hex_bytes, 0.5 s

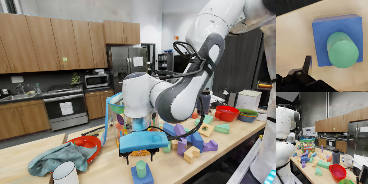R -16 379 349, -1 100 0, -99 -1 -10, 88. Camera 469, -2 27 96, 100 6 0

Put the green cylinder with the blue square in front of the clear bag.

82D7DA63F800800800000
